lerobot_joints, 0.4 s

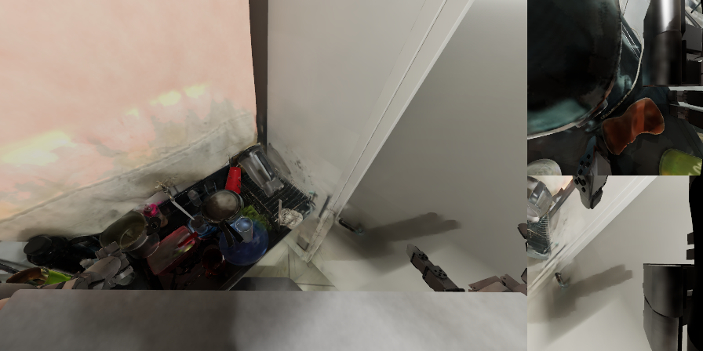R joints 77 -81 26 63 -106 -144 -18, 184 -449 447, 93 0 -37, 0 100 2, 162, tips -101 4 163, -213 -171 119, -193 -198 119, -52 -80 42, -35 -101 42. L joints -99 -74 -108 25 69 -72 60, 98 711 33, -11 -22 -97, -88 47 -1, 139, tips -108 18 158, -183 168 132, -161 191 134, -46 83 41, -29 103 40. Torso joints 139. Base. Camera 36 1 912, 66 1 -75, 1 -100 -1
{"right_j1.pos": 77.5, "right_j2.pos": -80.7, "right_j3.pos": 26.1, "right_j4.pos": 62.8, "right_j5.pos": -106.2, "right_j6.pos": -144.3, "right_j7.pos": -17.6, "right_grip.pos": 100, "right_thumb_x.pos": -100.5, "right_thumb_y.pos": 4.0, "right_thumb_z.pos": 163.1, "right_index_x.pos": -213.3, "right_index_y.pos": -171.1, "right_index_z.pos": 119.1, "right_middle_x.pos": -193.2, "right_middle_y.pos": -197.9, "right_middle_z.pos": 118.8, "right_ring_x.pos": -51.6, "right_ring_y.pos": -80.2, "right_ring_z.pos": 41.6, "right_little_x.pos": -34.5, "right_little_y.pos": -101.0, "right_little_z.pos": 41.9, "left_j1.pos": -98.8, "left_j2.pos": -73.7, "left_j3.pos": -108.0, "left_j4.pos": 25.3, "left_j5.pos": 69.4, "left_j6.pos": -71.6, "left_j7.pos": 60.1, "left_grip.pos": 83, "left_thumb_x.pos": -107.7, "left_thumb_y.pos": 18.4, "left_thumb_z.pos": 158.5, "left_index_x.pos": -183.4, "left_index_y.pos": 167.6, "left_index_z.pos": 132.4, "left_middle_x.pos": -160.5, "left_middle_y.pos": 190.5, "left_middle_z.pos": 134.3, "left_ring_x.pos": -46.5, "left_ring_y.pos": 83.4, "left_ring_z.pos": 40.9, "left_little_x.pos": -28.5, "left_little_y.pos": 103.4, "left_little_z.pos": 40.3, "t1.pos": 139.3, "forward.pos": 0.0, "left.pos": 0.0, "turn_left.pos": 0.0}

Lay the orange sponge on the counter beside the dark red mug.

{"right_j1.pos": 77.4, "right_j2.pos": -80.2, "right_j3.pos": 25.9, "right_j4.pos": 64.5, "right_j5.pos": -107.5, "right_j6.pos": -144.0, "right_j7.pos": -19.8, "right_grip.pos": 100, "right_thumb_x.pos": -100.3, "right_thumb_y.pos": 3.6, "right_thumb_z.pos": 163.1, "right_index_x.pos": -212.6, "right_index_y.pos": -170.6, "right_index_z.pos": 119.8, "right_middle_x.pos": -193.1, "right_middle_y.pos": -197.7, "right_middle_z.pos": 119.0, "right_ring_x.pos": -51.8, "right_ring_y.pos": -80.3, "right_ring_z.pos": 41.1, "right_little_x.pos": -34.5, "right_little_y.pos": -100.9, "right_little_z.pos": 41.8, "left_j1.pos": -98.9, "left_j2.pos": -73.7, "left_j3.pos": -108.4, "left_j4.pos": 25.3, "left_j5.pos": 69.9, "left_j6.pos": -71.7, "left_j7.pos": 60.1, "left_grip.pos": 82, "left_thumb_x.pos": -107.2, "left_thumb_y.pos": 18.2, "left_thumb_z.pos": 158.5, "left_index_x.pos": -183.1, "left_index_y.pos": 167.3, "left_index_z.pos": 132.7, "left_middle_x.pos": -160.2, "left_middle_y.pos": 190.2, "left_middle_z.pos": 134.5, "left_ring_x.pos": -46.7, "left_ring_y.pos": 83.5, "left_ring_z.pos": 40.3, "left_little_x.pos": -28.6, "left_little_y.pos": 103.4, "left_little_z.pos": 40.2, "t1.pos": 135.4, "forward.pos": -0.1, "left.pos": 0.0, "turn_left.pos": 0.0}
